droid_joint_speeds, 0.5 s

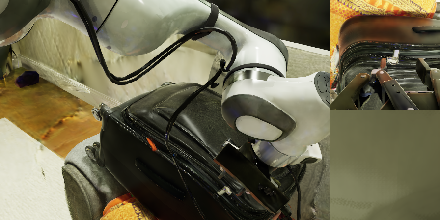R joints -5 44 -28 -87 52 108 -62, 649 -190 389, 11 49 -86, -17 87 47, 48. Camera 112 -534 907, 61 63 -48, 72 -69 0

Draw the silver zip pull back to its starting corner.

[-0.06, 0.06, 0.02, 0.07, 0.04, -0.06, 0.06, 0.45]
